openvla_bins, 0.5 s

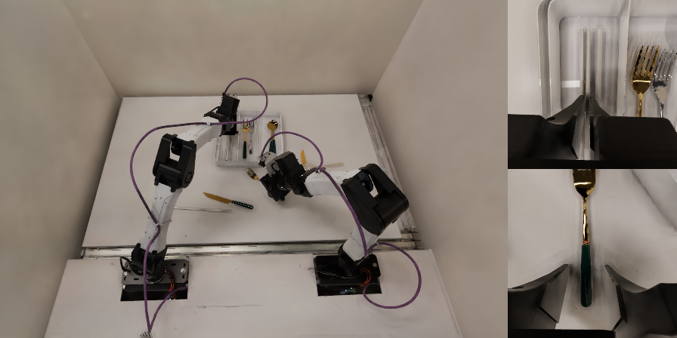R 75 77 1047, -45 6 89, 68 -62 39, 44. L -104 -163 1173, 1 -19 98, 100 2 0, 5. Camera 954, 1 -52 -86

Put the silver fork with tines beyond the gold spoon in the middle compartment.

128 128 128 128 128 128 144 128 127 127 128 128 129 63
